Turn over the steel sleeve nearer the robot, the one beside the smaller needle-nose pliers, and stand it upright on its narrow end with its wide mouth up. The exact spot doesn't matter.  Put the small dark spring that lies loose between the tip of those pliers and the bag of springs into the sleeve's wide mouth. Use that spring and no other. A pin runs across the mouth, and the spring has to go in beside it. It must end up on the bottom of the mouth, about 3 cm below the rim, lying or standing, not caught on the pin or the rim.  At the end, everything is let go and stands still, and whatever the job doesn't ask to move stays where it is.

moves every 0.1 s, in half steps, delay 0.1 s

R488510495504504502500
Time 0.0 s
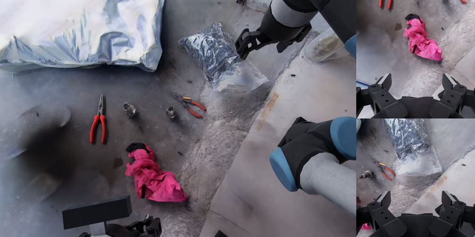C580 R550628313503600499598498518085 L471624216498600503599501517085

R478520490508508501500
R448548476521518503500
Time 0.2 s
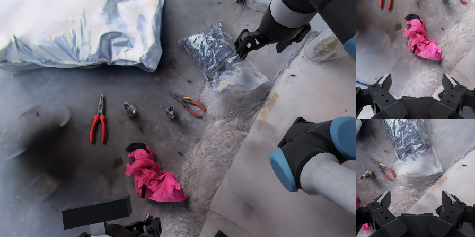C580 R548630312502600501599498516085 L471624216498600503599501517085

R429568467528526502500
R404592453537534503500
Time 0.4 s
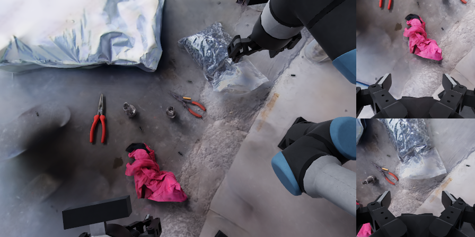C580 R539637309501599513600498506085 L471624216498600503599501517085

R397598452540536500500
R390606447543538497500
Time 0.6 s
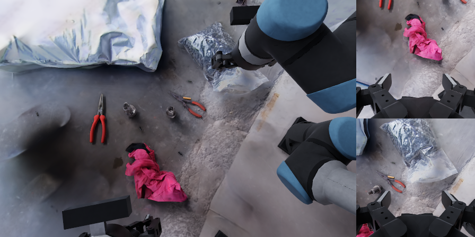C580 R532643306502598522600498497085 L471624216498600503599501517085

R392606448541540496500
R393606447542540493500
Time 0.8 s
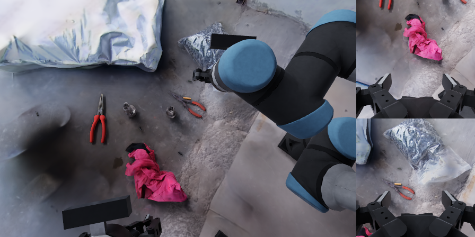C580 R519655300508593537598499481085 L471624216498600503599501517085

R393606447542540490500
R393604447542538487500
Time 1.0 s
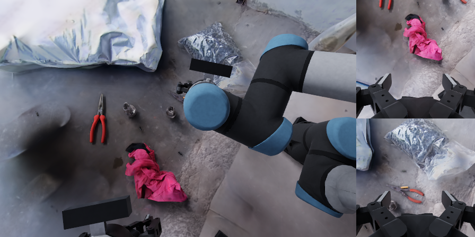C580 R509664295517586547595499469085 L471624216498600503599501517085

R393602447541540486500
R397600449538538483500
